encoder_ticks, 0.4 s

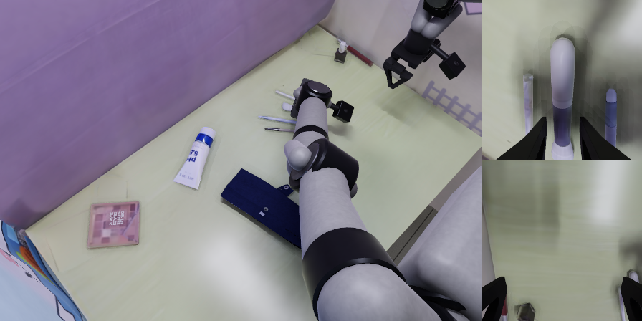R joints -64 83 -76 -91 -96 -59 6, 288 -457 153, 0 -1 -100, 0 100 -1, 88. L joints -34 -40 -63 -22 -70 -4 -47, 440 -297 21, 24 -27 -93, -36 87 -34, 26. Camera 103 303 889, 35 -37 -86, -72 -69 0
1325,2998,1178,1014,952,1379,2119,88,1663,1590,1333,1803,1253,1997,1518,26

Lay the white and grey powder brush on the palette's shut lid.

1325,2998,1178,1014,952,1379,2119,90,1690,1602,1364,1769,1209,1990,1496,26
